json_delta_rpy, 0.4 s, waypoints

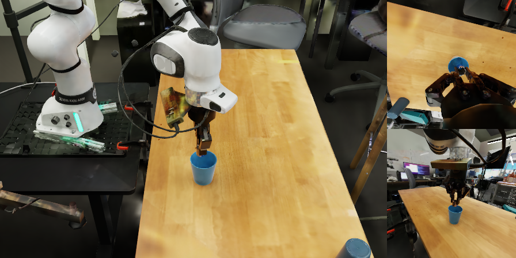R 418 -246 128, 0 0 -100, -22 98 0, 27. Camera 426 -1079 883, -3 77 -64, 100 4 0

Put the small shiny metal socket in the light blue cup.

{"arm": {"position": {"x": 5.0, "y": 0.2, "z": -30.0}, "rotation": {"roll": 0.0, "pitch": 0.1, "yaw": -0.1}, "grip": 0.00}}
